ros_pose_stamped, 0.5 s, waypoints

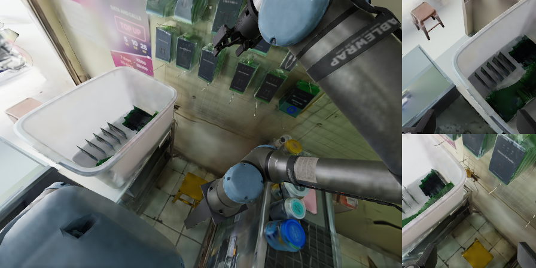R 370 -353 435, 48 3 -88, 3 -100 -2, 88. L 371 374 429, 48 3 -88, 2 -100 -2, 87. Camera -59 -40 663, 49 -36 -80, -37 -91 19
right_pose: {position: {x: 0.3700, y: -0.3529, z: 0.4354}, orientation: {x: -0.969, y: -0.011, z: -0.248, w: 0.011}}
right_gripper: {position: 0.0876}
left_pose: {position: {x: 0.3706, y: 0.3738, z: 0.4293}, orientation: {x: -0.969, y: -0.007, z: -0.247, w: 0.013}}
left_gripper: {position: 0.0874}

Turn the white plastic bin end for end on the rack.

left_pose: {position: {x: 0.4172, y: 0.4088, z: 0.4193}, orientation: {x: -0.976, y: 0.050, z: -0.214, w: 0.010}}
